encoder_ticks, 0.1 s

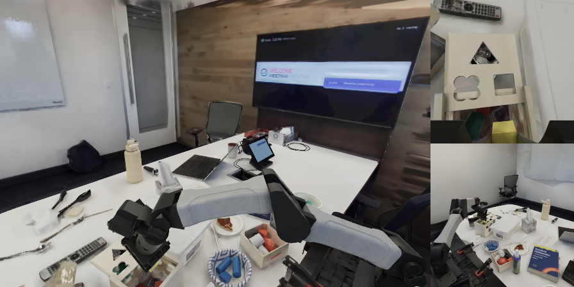R joints 38 161 145 -47 27 23, 502 322 154, 60 -9 -79, 9 -98 19, 27. Camera 92 542 669, 62 -71 -34, -75 -66 3
2486,3877,3700,1515,2351,2308,27

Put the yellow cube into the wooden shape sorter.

2485,3937,3698,1563,2366,2310,0
